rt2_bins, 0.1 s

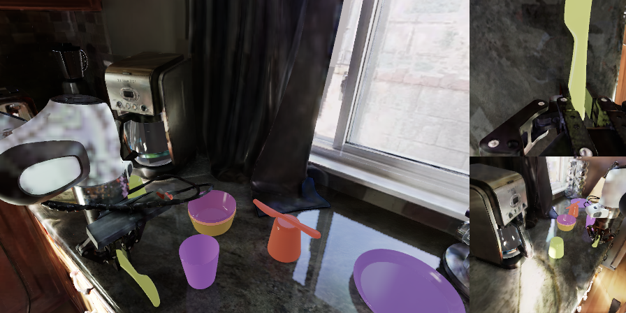R 350 21 22, 0 0 -100, -100 1 0, 20. Camera 213 -407 479, 67 57 -47, 66 -75 1

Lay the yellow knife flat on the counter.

0 128 128 127 127 127 127 255
